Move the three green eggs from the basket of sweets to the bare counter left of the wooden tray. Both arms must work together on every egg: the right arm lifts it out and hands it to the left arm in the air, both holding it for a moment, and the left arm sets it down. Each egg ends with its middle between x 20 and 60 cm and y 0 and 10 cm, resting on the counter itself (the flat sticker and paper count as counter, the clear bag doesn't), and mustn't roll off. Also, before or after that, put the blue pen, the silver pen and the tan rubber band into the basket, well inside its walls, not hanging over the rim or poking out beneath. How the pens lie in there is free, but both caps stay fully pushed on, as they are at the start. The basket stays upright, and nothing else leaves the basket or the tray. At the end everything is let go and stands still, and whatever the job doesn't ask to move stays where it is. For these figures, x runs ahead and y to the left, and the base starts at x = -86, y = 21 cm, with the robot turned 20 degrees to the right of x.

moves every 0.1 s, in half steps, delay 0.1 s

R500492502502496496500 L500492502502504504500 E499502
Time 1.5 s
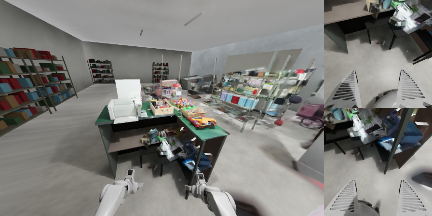C524 R570715349503586552600500494119e552612231 L453716354502586550600499497119e437612236 E500524

R498484502502492494500 L500484504502508506500
R498464504503484486500 L496464506505516516500
R498450506505478478500 L496446508509522522500
R498428510509468470500 L493426512513530529500
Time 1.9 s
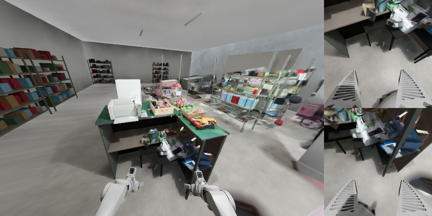C524 R569709351504584554600493502119e555611228 L455710356501585553599506489119e435611236 E500524

R503414512510462463500 L489412513514538537500
R503406512512460459500 L487404515514540539500
R503406514512458457500 L487402517516542539500
R503404514510458459500 L489400519516542539500
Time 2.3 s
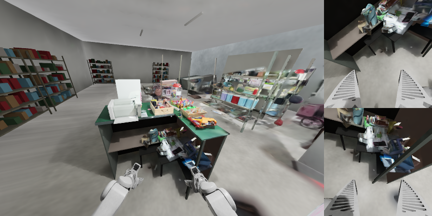C524 R567691355509577563591467527119e567610222 L455692360496578562588532465119e423608237 E500524

R505400518510458459500 L489400519516542541500
R503396524514458457500 L489396525518542541500
R503396526514458457500 L489394527518542541500
R505392526512458459500 L489388529516542539500
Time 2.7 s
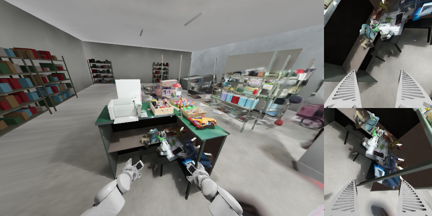C524 R565672358509569572566442548119e587606223 L456672362496570572562558447119e406599244 E500524

R509382530510460461500 L487384533516540537500e423422566
R515374529506464466500e605436565 L486374537512536536500e433412573
R521364531505468468500e597424572 L489372533505534530500
R523362527497472474500 L484358541501526526500
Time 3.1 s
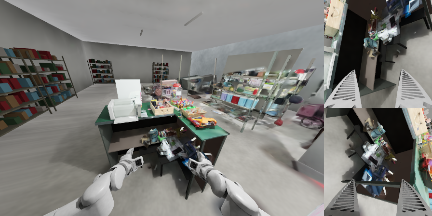C524 R565649361505564576534427559119e609594234 L455650367502564577529573438119e392583258 E500524

R529354531493478478500 L486354541497522522500
R536346532491484484500 L480336555495516516500
R537346530487488489500e544410578 L484342547489512513500
R537348526486490491500e529416575 L484336551486508511500e495388562
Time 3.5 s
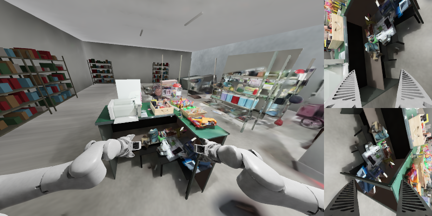C524 R570623365501571571516430570119e624575252 L454625372505571570509570429119e384559276 E500524

R535354524484492491500 L486332553486506509500e503392556
R537354524484494491500 L488336551486506509500
R538344532486494493500 L490328552486508509500
R534354533492496494500 L486330551490506506500e513328519
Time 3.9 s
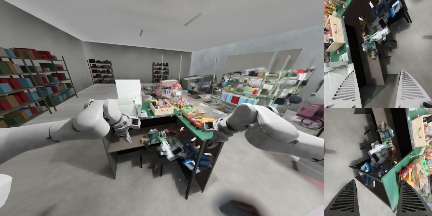C524 R576599366501581558508442581119e629558266 L452602377503581559501559419119e384537286 E500524

R533354531492496496500e513352531 L486328551490504506500e518330509
R529366527e509372518 L488348545496504504500e518362499
R525378523498498498500e506388510 L494372536500502502500e516394493
R519398521e504418504 L497408530506502502500e510440492
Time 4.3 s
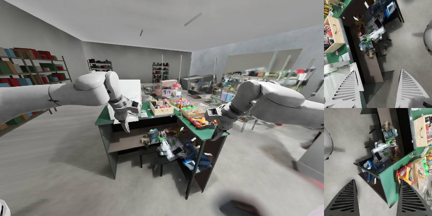C524 R579588368502586551504449586119e630542271 L450585382502586551497551414119e387516289 E500524

R513420519506500500500e502446500 L503452518506502500500
R507440520510500500500 L502490502
R500482506
hold
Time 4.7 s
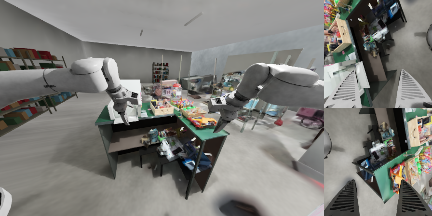C524 R581576371502585553504447585119e631533272 L450576385502585553496553415119e388510289 E500524

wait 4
B505500500
B510500500
B515501500
B519501499
B521501499
B522501499
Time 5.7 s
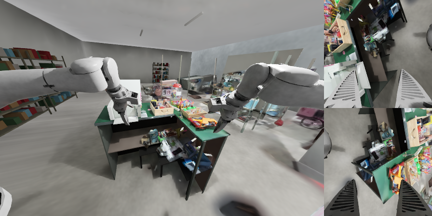C525 R580578367502585553504447585119e629535268 L449578382503585553496553415119e386512286 E500524

B522502500
B522502500
B522502499
B522502499
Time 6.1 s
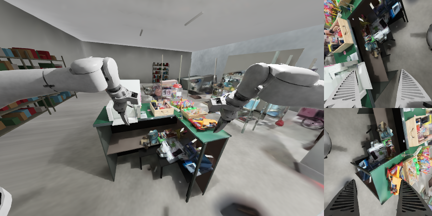C524 R580575370502585553504447585119e630531271 L449575384502585553497553415119e387508287 E500524

B522502499
B522503499
B522503499
B522503499
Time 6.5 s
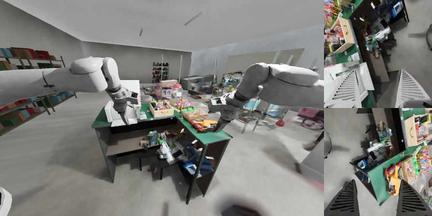C524 R581577372502585553504447585119e631534273 L450577386502585553496553415119e388511289 E500524

B522503499
B522503499
B522503499
B522502499
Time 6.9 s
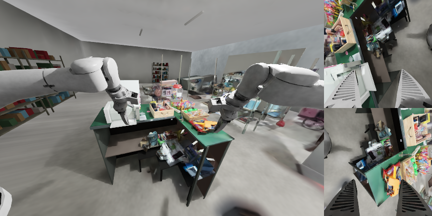C524 R582580370502585553504447585119e631536271 L451580384502585553496553415119e388513288 E500524

B522502499
B522502499
B522503499
B522503499
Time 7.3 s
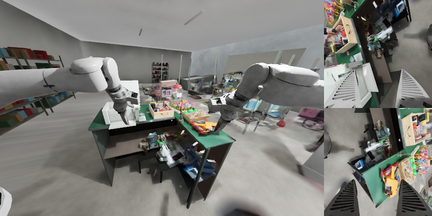C524 R581577371501585553503447585119e632533272 L450577383502585553498553415119e388510286 E500524

B522503499
B522503499
B522503499
B522502499
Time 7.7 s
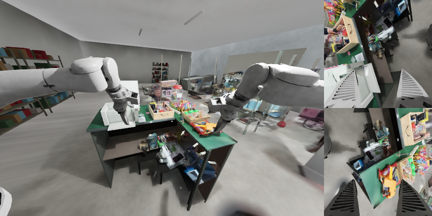C525 R583577372501585553501447585119e635533274 L452577382501585553499553415119e392510284 E500524

B522502499
B522502499
B522503499
B522503499
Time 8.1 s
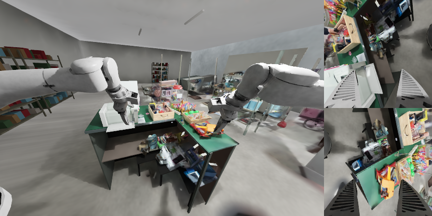C525 R581578370502585553504447585119e630534271 L450578384503585553496553415119e387511288 E500524

B522503499
B522503499
B522503499
B522503499
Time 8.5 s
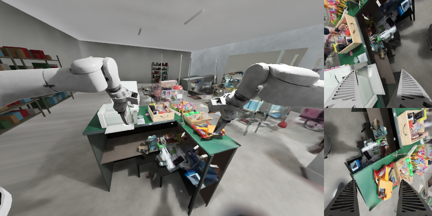C524 R580575369502585553504447585119e629531270 L449575383503585553496553415119e386508287 E500524

B522502499
B522502499
B522502499
B522503499
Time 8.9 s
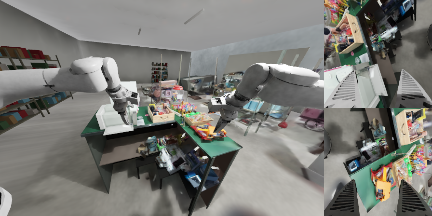C524 R582576372501585553502447585119e633532274 L451576383501585553498553415119e390509285 E500524

B522503499
B522503499
B522503499
B522502499
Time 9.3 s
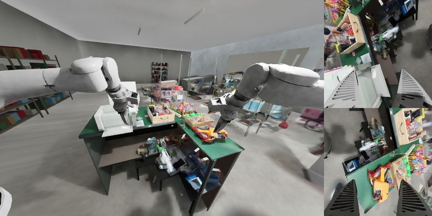C525 R579575372501585553503447585119e630532273 L448575384502585553498553415119e387508287 E500524

B522502499
B522502499
B521503499
B521503499
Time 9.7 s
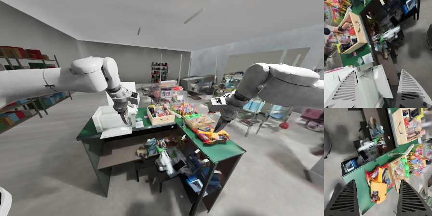C524 R582577371502585553503447585119e632533272 L451577384502585553497553415119e388510288 E500524

B521503499
B522503499
B522503499
B522503499
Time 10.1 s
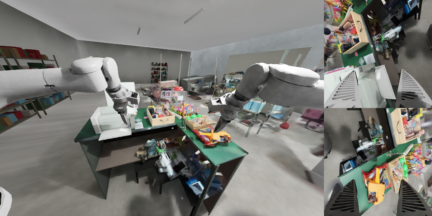C524 R581574368503585553505447585119e630530269 L451573383503585553495553415119e387507288 E500524

B522502499
B522502498
B522502499
B522503499
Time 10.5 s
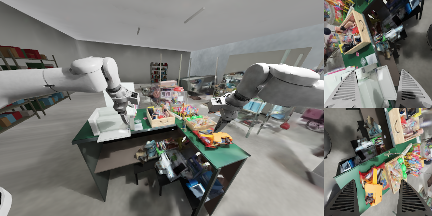C525 R581579370502585553503447585119e631535271 L450579383502585553497553415119e388512287 E500524

B522503499
B522503499
B522503499
B522502499
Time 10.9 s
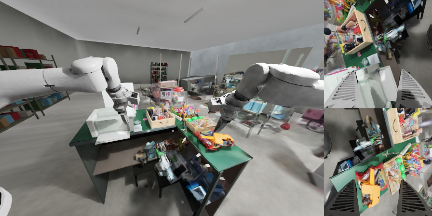C525 R584582370502585553503447585119e634538271 L453582383502585553497553415119e391515287 E500524

B522502499
B522502499
B522503499
B522503499
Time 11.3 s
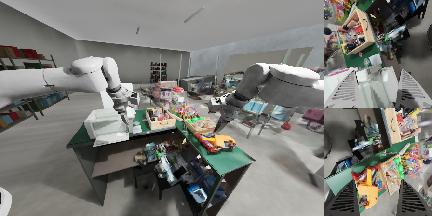C524 R582578372501585553502447585119e634534274 L451578384501585553498553415119e390511286 E500524

B522503499
B522503499
B522503499
B522503499
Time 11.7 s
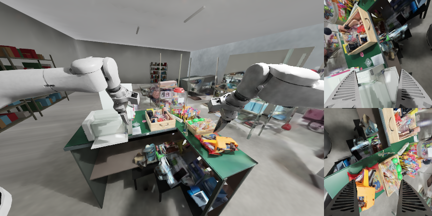C524 R580576372502585553503447585119e631532273 L450576385502585553497553415119e387509288 E500524

B522502499
B522502498
B522502498
B522502499
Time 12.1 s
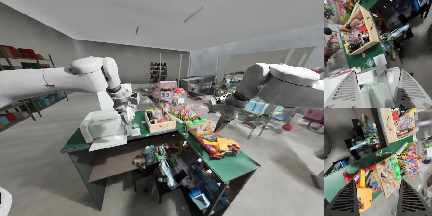C524 R581576371502585553503447585119e631532272 L450576383502585553497553415119e388509287 E500524

B522503499
B522503499
B522503499
B522503499
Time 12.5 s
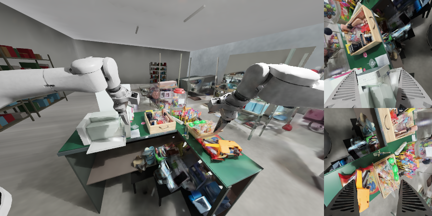C524 R580577370502585553503447585119e631533271 L450576383502585553497553415119e387510286 E500524

B522503499
B522503499
B522503499
B522502499
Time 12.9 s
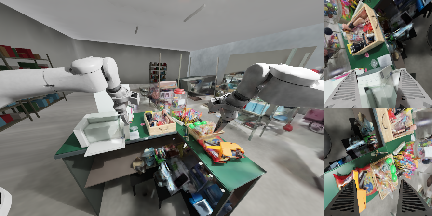C525 R581576373502585553504447585119e631533274 L450576386502585553497553415119e388510290 E500524

B522502499
B522502499
B522502499
B522503499
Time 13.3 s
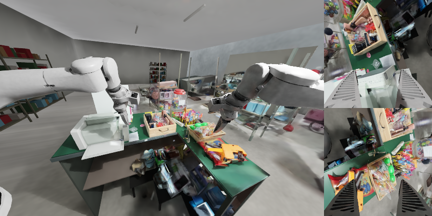C525 R581576372502585553503447585119e632533273 L450576384502585553497553415119e388509287 E500524

B522503499
B522503499
B522503499
B522503499
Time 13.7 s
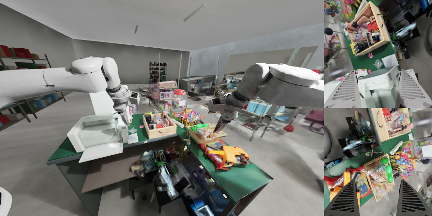C524 R580576370502585553503447585119e631532271 L449575382502585553497553415119e388509285 E500524

B521503499
B521502499
B521502499
B522502499
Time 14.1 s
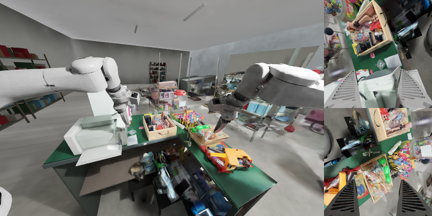C524 R580574372502585553503447585119e631530273 L449574384502585553497553415119e387507287 E500524

B522502499
B522503499
B522503499
B522503499
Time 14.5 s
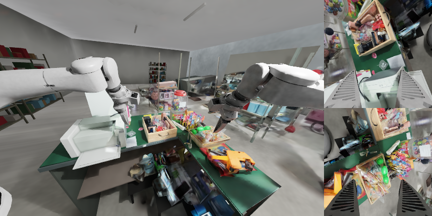C524 R582576372502585553503447585119e632533273 L451576384502585553497553415119e389510288 E500524

B522503499
B522503499
B522502499
B522502499
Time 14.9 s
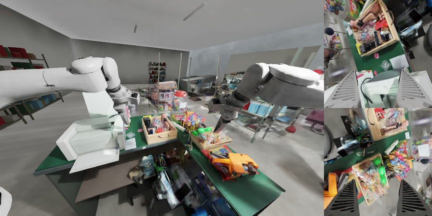C524 R581576369502585553504447585119e630532270 L451576384503585553496553415119e387509288 E500524

B522502498
B522502499
B522503499
B522503499
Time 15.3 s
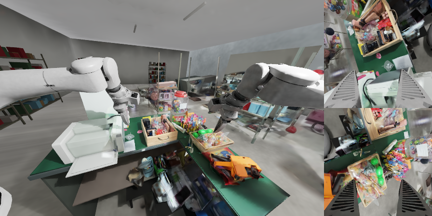C525 R581575370502585553503447585119e631531271 L450575383502585553497553415119e388508286 E500524

B522503499
B522503499
B522503499
B522502499
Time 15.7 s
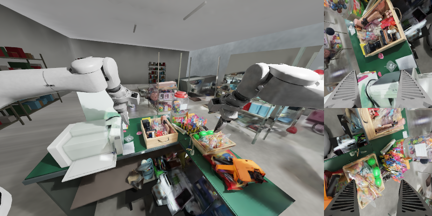C525 R578577370503585553505447585119e626533270 L447577385503585553495553415119e383510290 E500524

B522502499
B522502499
B522502499
B522503499
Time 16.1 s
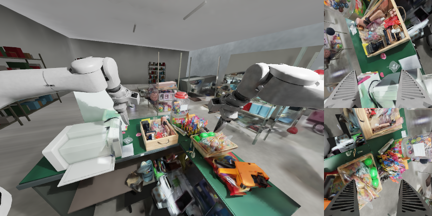C525 R580578371502585553504447585119e630535272 L450578384502585553497553415119e387512288 E500524

B522503499
B522503499
B522503499
B522502499
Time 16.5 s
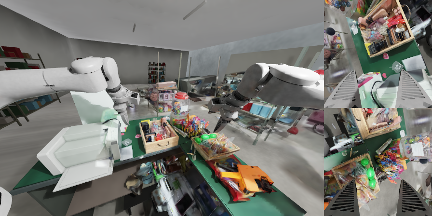C524 R582574371502585553503447585119e632530272 L451574384502585553497553415119e388507287 E500524

B517502499
B512502499
B507502499
hold
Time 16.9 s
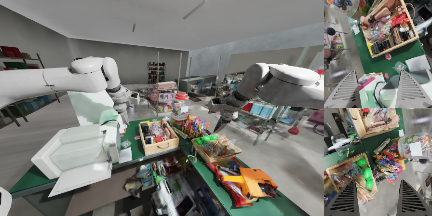C525 R580577370502585553504447585119e630533270 L450576384503585553496553415119e387510287 E500524

hold
hold
hold
R506506502496500500460 L510502500500500498460
R510510506494500500460 L520502499502500496460
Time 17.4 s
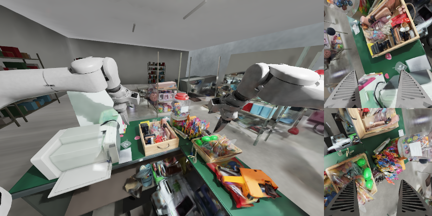C525 R581577370502585552504448585108e630533271 L450576384503585553496553415109e387510288 E500524

R520526509486500501460 L548508498499500488476
R529538513478498501475 L570512495499500482500e513496519
R541538526472498501485 L596518495499500476500e519504531
R552542534468498502500 L614504499501500472500
